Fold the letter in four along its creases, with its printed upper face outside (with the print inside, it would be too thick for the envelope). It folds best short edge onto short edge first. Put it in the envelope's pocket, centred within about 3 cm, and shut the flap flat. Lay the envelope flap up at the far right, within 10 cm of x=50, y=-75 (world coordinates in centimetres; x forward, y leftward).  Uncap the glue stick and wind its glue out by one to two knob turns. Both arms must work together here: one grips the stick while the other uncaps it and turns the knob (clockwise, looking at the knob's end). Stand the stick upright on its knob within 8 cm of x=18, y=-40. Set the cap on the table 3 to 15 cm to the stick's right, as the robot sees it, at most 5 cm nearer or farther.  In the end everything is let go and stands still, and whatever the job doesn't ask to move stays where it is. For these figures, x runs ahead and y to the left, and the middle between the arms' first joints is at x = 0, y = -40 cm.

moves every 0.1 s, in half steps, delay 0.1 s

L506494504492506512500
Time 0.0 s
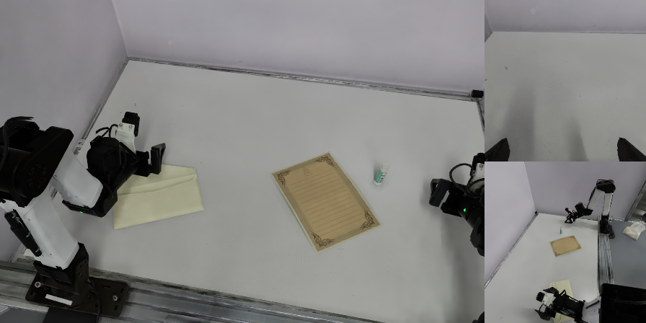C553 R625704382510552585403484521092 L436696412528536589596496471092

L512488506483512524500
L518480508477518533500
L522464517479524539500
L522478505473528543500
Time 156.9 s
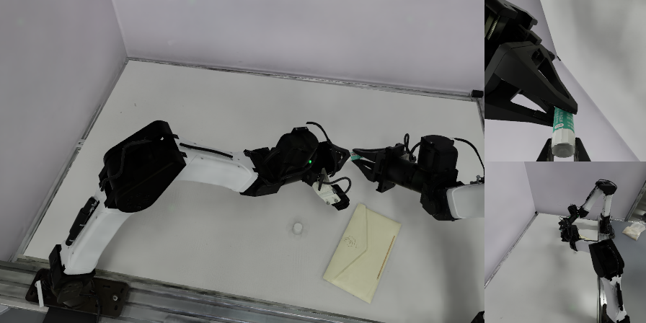C553 R562684392434535566508415552018 L557681387582535546450583525018

L504502490
L504502490
L504502490
L504502490
L504502490
L504502490
L502502492
L502502492
L502502492
L502502492
L502502492
L502500492
L502502494
L502500494500502500530
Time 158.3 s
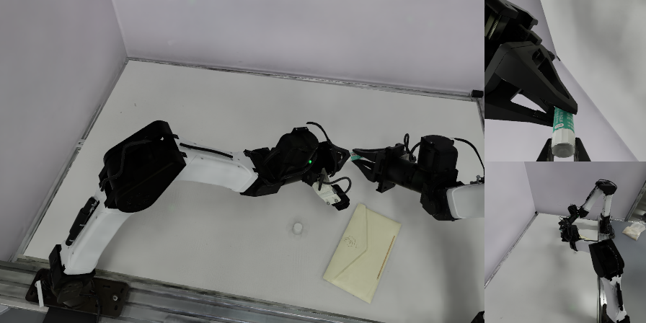C553 R562684392434535566508415552018 L557681387582535546450583524018

L502500494500502500530
L500500500500502500522
R500504498 L485500532502492500500
R500506498 L479500551502486500500
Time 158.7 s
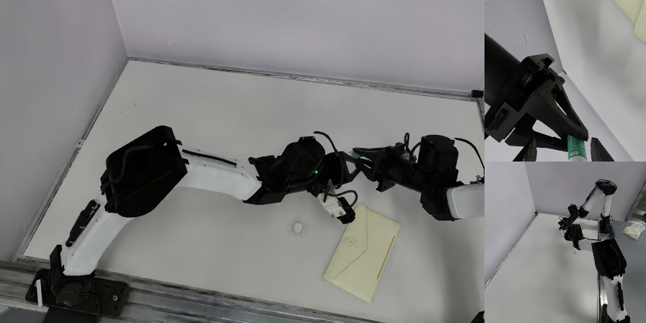C553 R562684392434534567508414551018 L561681378585535539453584527047

R500504498 L479500551502486500500
R500504498 L483500540502488500500
R502506498 L491500520502492500500
R502504500
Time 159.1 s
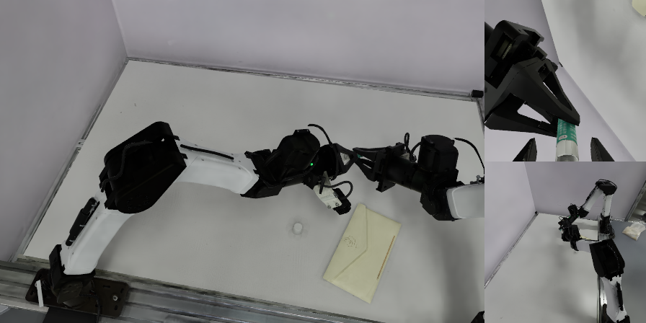C553 R562684392434534567508414551018 L558681385583535543451584525047

R502504500 L502500496
R500504498 L502500494
R500504498 L502500494
R500504498 L502500496461486479500
R500504498 L500500498421472460500
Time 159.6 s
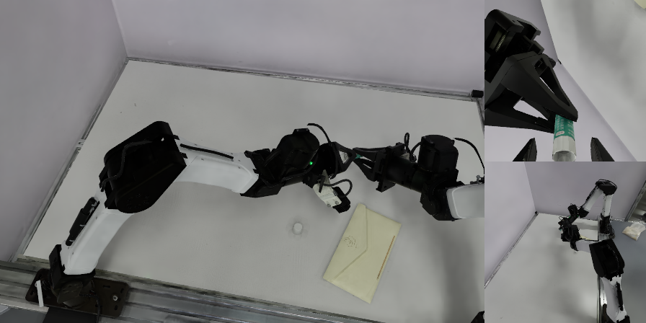C553 R562684392434534567508414551018 L557681386582535544452585523047

R500504498 L500500498388458441500
R500504498 L500500498368450432500
R500504498 L500500498360448428500
R500504498 L500500498354446424500
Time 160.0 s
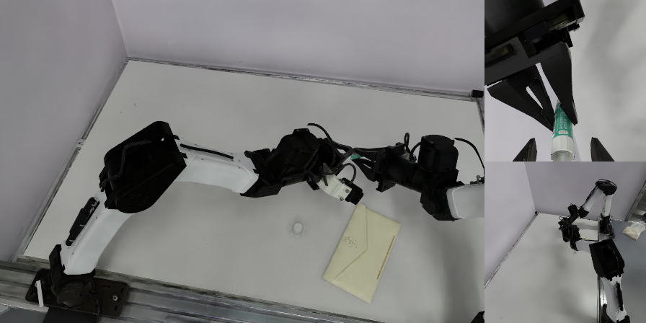C553 R562684392434534567508415551018 L558681386583535544474593475047

L500500498352444424500
L500500498350444424500
L500500498350444424500
L500500498348444424500
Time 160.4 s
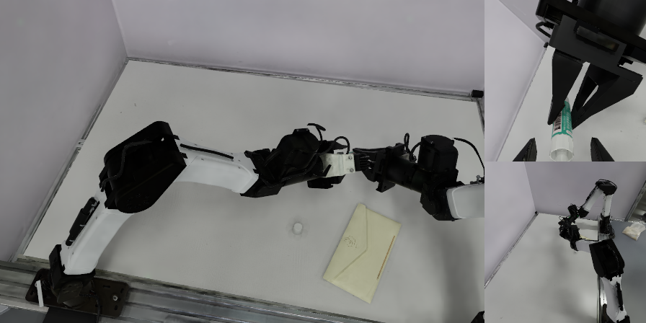C553 R562684392434535567508415552018 L558681386583535543517558421047

L502500496348444422500
L502498498350444422500
L502498498350444422500
L500498498350444424500
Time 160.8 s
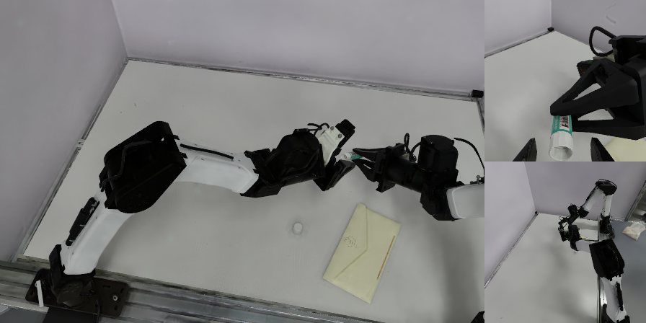C553 R562684392434535567508415552018 L557681386583534543550485415047

L502498498350446422500
L502498498350446422500
L502498498350446422500
L502498496352446422500
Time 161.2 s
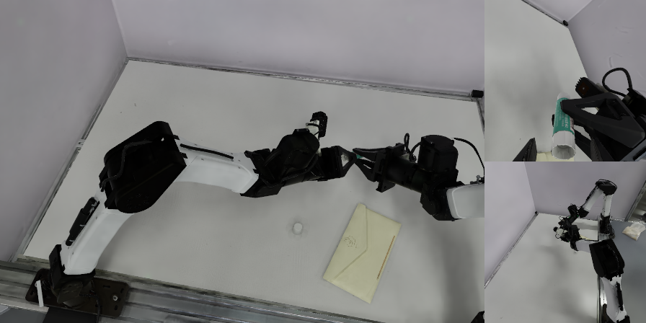C553 R562684392434535567508415552018 L557681387583534544551422464047

L502498494392462443495
L502498494431476464495
L502498496465490481492
L502498496482496490492
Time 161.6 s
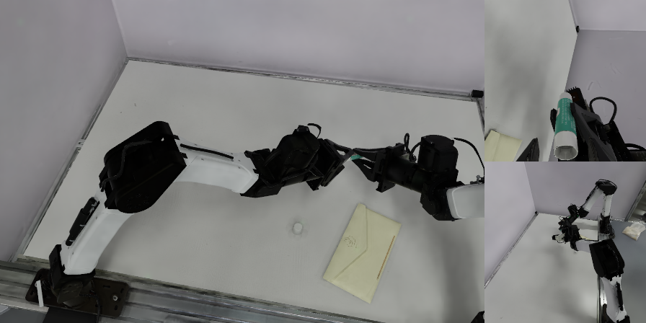C553 R562684392434535567508415552018 L557681387583534545528406519041

L502498496492500496492
L502498494498502498492
L502498496500502500492
L502498498502502500492
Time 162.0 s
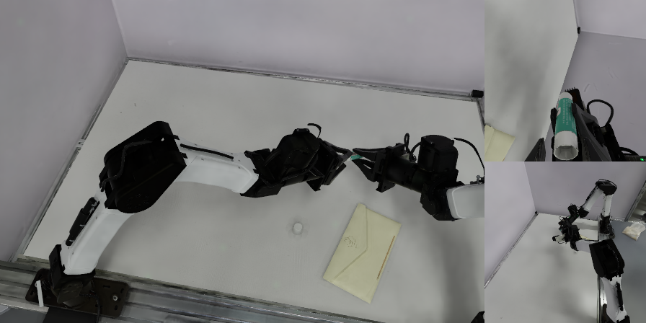C553 R562684392434535567508415552018 L557681387583534544526406523029

L500498498502502500492
L500498500502502500492
L500498500502502500492
L500498500502502500492
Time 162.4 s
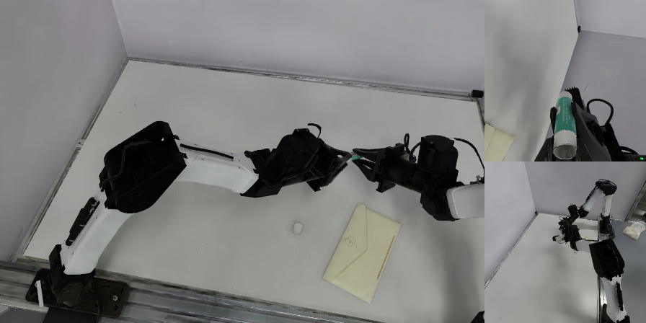C553 R562684392434535567508415552018 L557681386583534544526406523019

L500498498502502500492
L500498498502502500495
L500498498502502500495
L500498498541516521506
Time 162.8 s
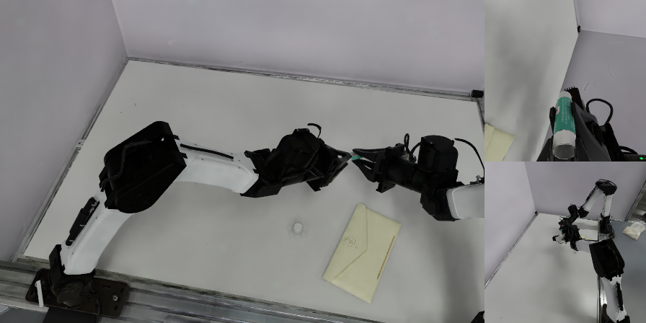C553 R562684392434535567508415552018 L557681386583534544526406523018

L500498498581532540500
L500498498614544559500
L500498500632550568500
L502496500642554572500
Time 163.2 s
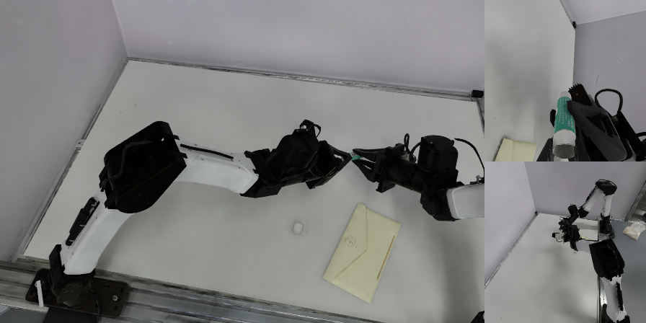C553 R562684392434535567508415552018 L557681386583534543543410488018

L502496500646556574500
L502494500648556576500
L502494502650558576500
L502492502650558576500
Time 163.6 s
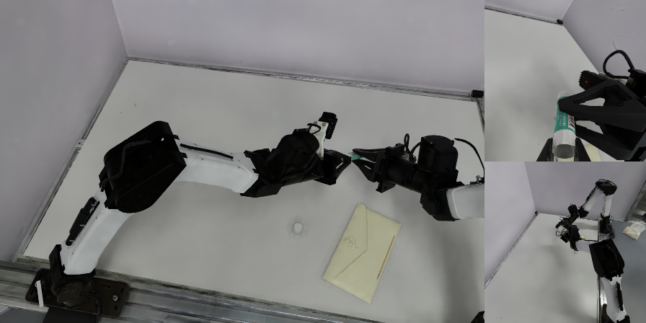C553 R562684392434535567508415552018 L557681386583535543555456429018

L502492500650558576500
L502492500650558576500
L504492498650558576500
L504492498650558576500
